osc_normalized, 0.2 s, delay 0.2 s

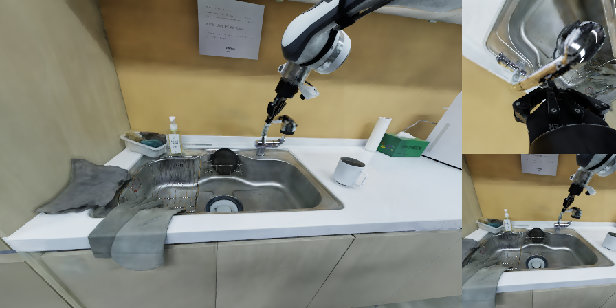R 730 110 517, 25 23 -94, -69 72 0, 5. Camera 125 363 662, 88 -14 -45, -13 -99 6

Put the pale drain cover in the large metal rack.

[-0.025, 0.127, 0.008, -0.011, 0.013, -0.032, 0.36]
